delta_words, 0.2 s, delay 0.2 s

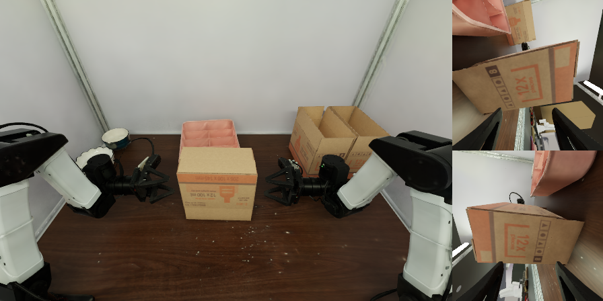R 130 482 411, -100 6 5, 7 99 13, 74. L -174 466 404, 100 0 1, 0 -98 -21, 74. Camera 582, 0 64 77, 100 0 0

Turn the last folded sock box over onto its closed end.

R left 7 up 13 near 5 tipaway 5 ccw 3 tipleft 3 open 1 L away 1 tipaway 0 open 1
